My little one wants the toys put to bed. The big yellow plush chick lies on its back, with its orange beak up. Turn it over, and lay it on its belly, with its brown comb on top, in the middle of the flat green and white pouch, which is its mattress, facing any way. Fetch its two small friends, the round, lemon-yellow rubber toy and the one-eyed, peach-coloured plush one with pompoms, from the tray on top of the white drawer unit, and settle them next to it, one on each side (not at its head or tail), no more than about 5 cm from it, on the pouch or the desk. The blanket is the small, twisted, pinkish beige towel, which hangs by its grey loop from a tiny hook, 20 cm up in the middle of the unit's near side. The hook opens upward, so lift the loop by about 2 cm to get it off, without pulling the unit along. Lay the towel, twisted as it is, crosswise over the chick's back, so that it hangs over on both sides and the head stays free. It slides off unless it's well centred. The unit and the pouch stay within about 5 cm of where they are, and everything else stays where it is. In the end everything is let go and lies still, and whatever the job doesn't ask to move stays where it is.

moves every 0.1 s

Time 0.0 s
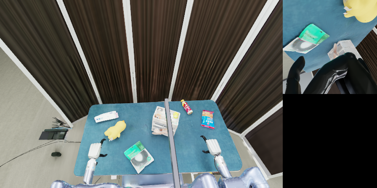C550 R614776350447575539495451587097e638705277 L429771346565566538488460591095e400698272

L502502506499498500500
L503504512497496501500
L509507523495494500500
L511509530493492500500
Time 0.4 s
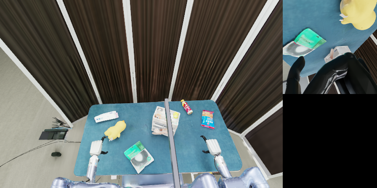C550 R614776350447575539495451587097e638705277 L429774352559570539482464592095e401699276

L512507526494493499500
L512507526495493499500
L512509530494491499500
L515509533493491499500
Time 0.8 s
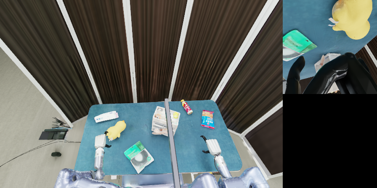C550 R614776350447575539495451587097e638705277 L432778365553575540471472591095e404702286

L511506521495495499500
L511506521495495499500
L509510528493492501500
L512508535494491500500
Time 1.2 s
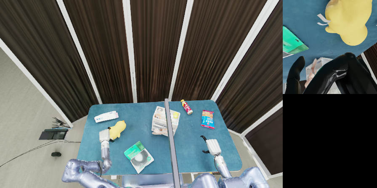C550 R614776350447575539495451587097e638705277 L437781375549578538462480591095e409704298

L506506523497493500500
L506506522496493500500
L505510529493491502500
L511509535493491501500
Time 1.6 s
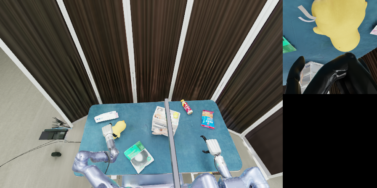C550 R614776350447575539495451587097e638705277 L439785386544582537452486587095e418706309

L511511531493490501500
L508511526493490501500
L507509521494491500500
L505506516496493500500
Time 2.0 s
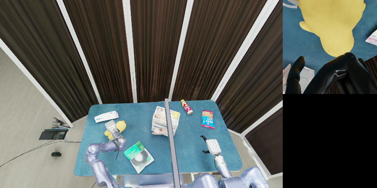C550 R614776350447575539495451587097e638705277 L441789396538586534442493582095e429708318

L505506513496494500500
L503506511496495500500
L503505509497495500500
L502504507497496501500
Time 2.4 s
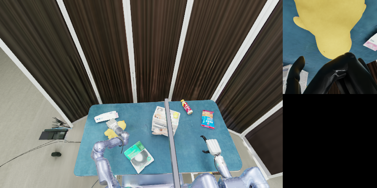C550 R614776350447575539495451587097e638705277 L442791400534588532436497577095e438710322

L502504507498496501500
L501503506498496500500
L502504505497497500500
L501504506498496500500
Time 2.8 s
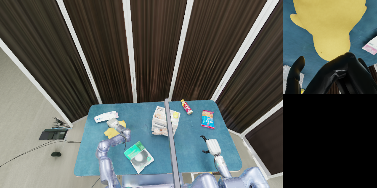C550 R614776350447575539495451587097e638705277 L442793403532590530432500574095e443711324

L501503504499497500500
hold
hold
hold
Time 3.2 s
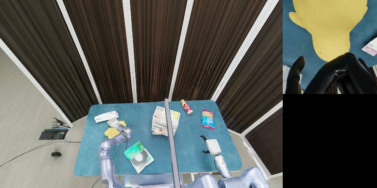C550 R614776350447575539495451587097e638705277 L443794403532590530431500573095e446712325

hold
hold
hold
L500503500
L500507500
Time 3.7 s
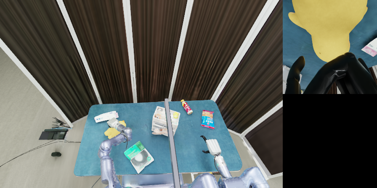C550 R614776350447575539495451587097e638705277 L443795403532590530431500572095e446713324

L500514500500500499500
L499520500
L499522499
L498522499
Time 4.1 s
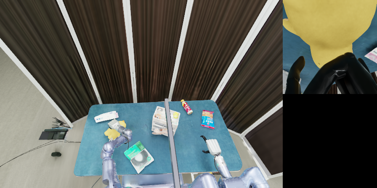C550 R614776350447575539495451587097e638705277 L443802403533590530431501572095e449718324

L499516500
L500510500
L500504501500501500460
L500501500500501500460
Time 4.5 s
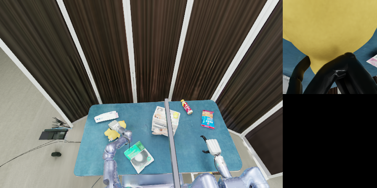C550 R614776350447575539495451587097e638705277 L443806403533590530431501573073e451721323

L499500500500500500460
L499500499500500500460
L499500499500500500460
L499501499500500500460
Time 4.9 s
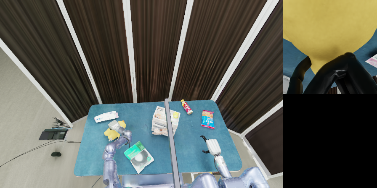C550 R614776350447575539495451587097e638705277 L442806404533590530431501572068e451721323

L502496498
L502491497
L503479495
L504470492
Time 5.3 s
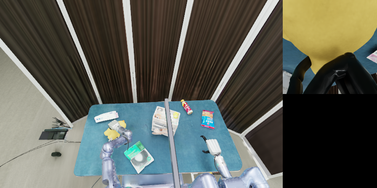C550 R614776350447575539495451587097e638705277 L444800402533590529432501573068e447716324

L507465489
L509464486
L508473488
L507482492
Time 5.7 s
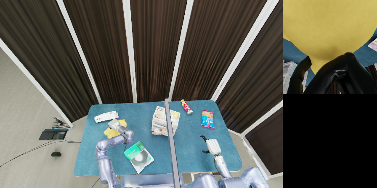C550 R614776350447575539495451587097e638705277 L447788397532590529431501572068e442708324

L505492495
L503497499
L501499501
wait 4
R497498500501499500500 L503497498499500498490
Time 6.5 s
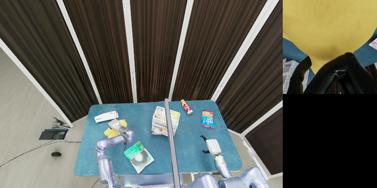C550 R614776350447575539495451587097e638705277 L448787396533590529431502572068e441707324

R494497500502498500500 L504495496498500496490
R487493500505495500500 L508491492495499492490
R482490501506493499500 L510489488493498488490
R477488501508492499500 L514485487493498485490
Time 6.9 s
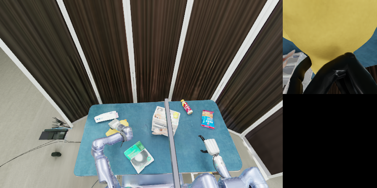C550 R609772350444573540488445583097e638706278 L452782392545586524431516571068e437702323

R474487501509491499500 L516485485492498484490
R473486500509490499500 L518484485491498483490
R473485501509490500500 L520485484491498483490
R474486501509491500500 L521485485491498483490
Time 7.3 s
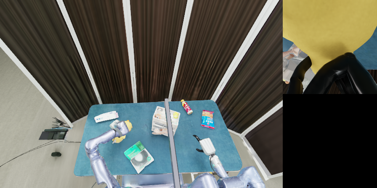C550 R598767350439568541477435572097e637710279 L460776386564576515436541566067e430696320

R474486501509491499500 L522485485491498482490
R473485501509490499500 L521485487492497482490
R473485501509490499500 L519485488492496483490
R474485501510491499500 L522485488491496483490
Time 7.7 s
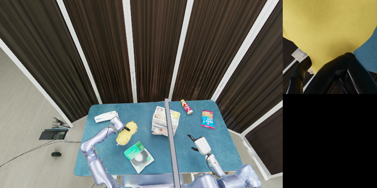C550 R587761350435564541466427560097e636712283 L470769380581559508449563558067e427695318

R474485501510491500500 L522485488491497483490
R473485501509490500500 L522486487491497483490
R473485501509490499500 L522487488491496483490
R474485501509490499500 L524487488491497483490
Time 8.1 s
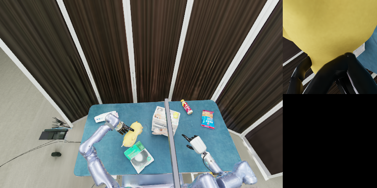C550 R576755350430559540459420544097e634714287 L480763375592538505465580548067e425696317

R474486501509490500500 L525487487490497483490
R473485501510491500500 L525487487490497483490
R473485501510491499500 L525487487491497483490
R473485501509490499500 L525487487491497483490
